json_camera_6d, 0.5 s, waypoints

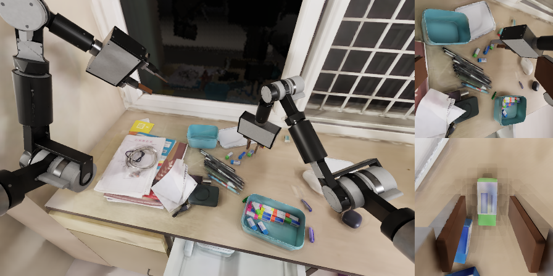R 185 44 816, 1 60 80, 81 47 -36, 29. L -152 -158 585, 66 33 67, 75 -31 -59, 74. Base. Camera 629, 0 -72 -69
{"right": {"position": [0.185, 0.044, 0.816], "rotation": [0.588, -0.652, 0.478, 0.809, 0.465, -0.360], "gripper": 0.029}, "left": {"position": [-0.152, -0.158, 0.585], "rotation": [-0.011, -0.893, 0.450, 0.749, -0.305, -0.588], "gripper": 0.074}, "base": [0.000, 0.000, 0.000]}

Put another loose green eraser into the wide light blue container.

{"right": {"position": [0.185, 0.054, 0.825], "rotation": [0.598, -0.646, 0.474, 0.801, 0.472, -0.368], "gripper": 0.000}, "left": {"position": [-0.152, -0.158, 0.584], "rotation": [-0.011, -0.893, 0.450, 0.750, -0.305, -0.587], "gripper": 0.074}, "base": [0.000, 0.000, 0.000]}
